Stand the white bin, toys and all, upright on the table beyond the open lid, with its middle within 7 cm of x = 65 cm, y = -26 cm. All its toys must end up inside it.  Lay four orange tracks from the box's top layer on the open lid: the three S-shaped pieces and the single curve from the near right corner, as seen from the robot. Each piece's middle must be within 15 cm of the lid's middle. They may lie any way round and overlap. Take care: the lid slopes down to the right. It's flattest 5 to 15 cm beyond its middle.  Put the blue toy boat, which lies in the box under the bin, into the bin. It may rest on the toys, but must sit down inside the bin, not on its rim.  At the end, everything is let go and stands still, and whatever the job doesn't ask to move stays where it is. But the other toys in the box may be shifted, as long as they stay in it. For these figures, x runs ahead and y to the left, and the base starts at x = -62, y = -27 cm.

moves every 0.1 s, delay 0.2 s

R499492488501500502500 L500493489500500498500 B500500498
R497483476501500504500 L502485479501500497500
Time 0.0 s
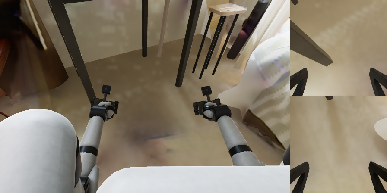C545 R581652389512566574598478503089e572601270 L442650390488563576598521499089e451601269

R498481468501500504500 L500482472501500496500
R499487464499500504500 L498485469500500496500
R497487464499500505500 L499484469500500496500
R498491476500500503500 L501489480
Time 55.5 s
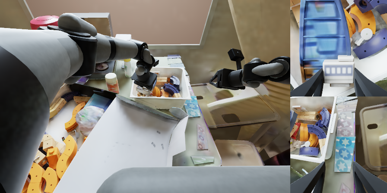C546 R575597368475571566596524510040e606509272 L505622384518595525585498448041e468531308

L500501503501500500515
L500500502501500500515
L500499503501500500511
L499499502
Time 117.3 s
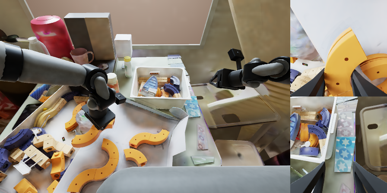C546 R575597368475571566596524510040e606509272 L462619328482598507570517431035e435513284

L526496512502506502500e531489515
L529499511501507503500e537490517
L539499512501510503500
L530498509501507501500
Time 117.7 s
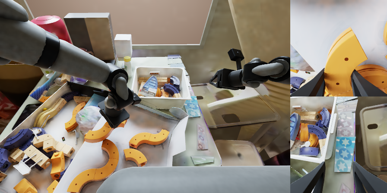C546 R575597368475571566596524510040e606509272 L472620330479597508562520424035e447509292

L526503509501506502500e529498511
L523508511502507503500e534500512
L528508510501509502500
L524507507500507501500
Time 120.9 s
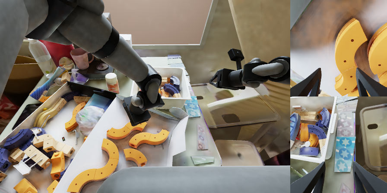C546 R575597368475571566596524510040e606509272 L488617336476596514544524413050e468504296

L490471506
L498484502
L502494499
L503498498
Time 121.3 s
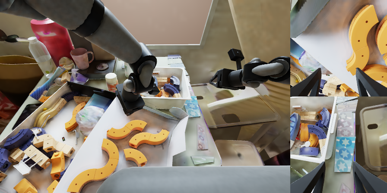C546 R575597368475571566596524510040e606509272 L483606339475596515544525414050e465497291

L503499498
L503499498
L502499499
L501499499
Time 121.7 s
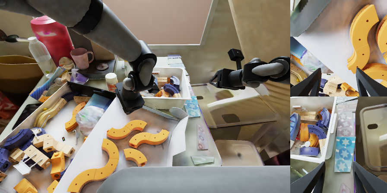C546 R575597368475571566596524510040e606509272 L483606339476596515544525414050e465496290

hold
hold
hold
hold
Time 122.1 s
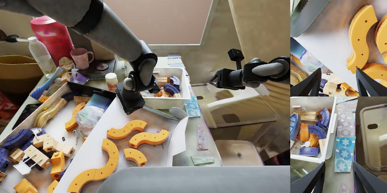C546 R575597368475571566596524510040e606509272 L483606338476596515544524414050e465496290

hold
hold
hold
hold
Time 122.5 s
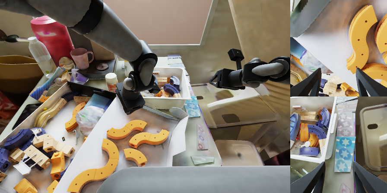C546 R575597368475571566596524510040e606509272 L483606338476596515544524414050e465496290

hold
hold
hold
hold
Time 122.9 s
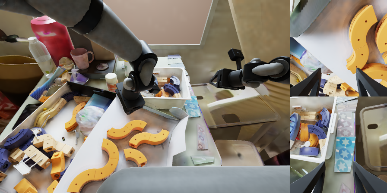C546 R575597368475571566596524510040e606509272 L483606338476596515544524414050e465496290

hold
hold
hold
hold
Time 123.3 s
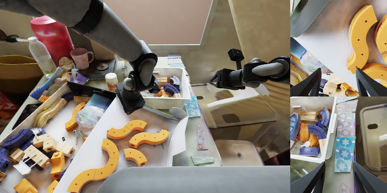C546 R575597368475571566596524510040e606509272 L483606338476596515544524414050e465496290

done
